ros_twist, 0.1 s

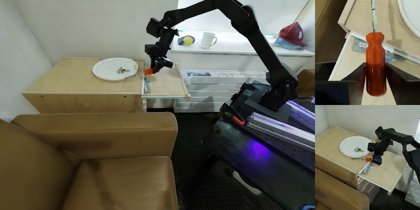R 497 186 99, 9 40 -91, 96 -29 -4, 25. Camera 82 576 421, 48 -51 -71, -69 -72 5

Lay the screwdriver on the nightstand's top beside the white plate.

twist: {linear: {x: 0.055, y: 0.176, z: -0.038}, angular: {x: -0.04, y: -0.07, z: -0.62}}
gripper: {position: 0.000}
